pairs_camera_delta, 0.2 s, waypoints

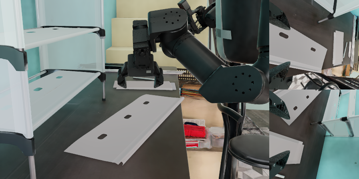R 129 -192 1381, -79 61 -8, -29 -26 92, 92. L 20 -4 1025, 1 51 86, 100 -1 0, 92. Camera 377, 1 -96 -26

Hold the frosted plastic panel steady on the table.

L: position x=+54 y=+8 z=+39 rotation rx=-3.3 ry=+9.4 rz=+3.5
